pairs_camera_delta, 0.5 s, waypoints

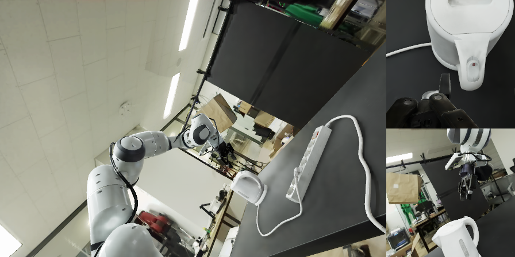R 225 196 1102, 59 77 25, 47 -58 67, 62. Camera 345, -86 -48 17

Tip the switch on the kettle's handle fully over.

position x=+0 y=-1 z=+0 rotation rx=+0.1 ry=-0.1 rz=-0.2
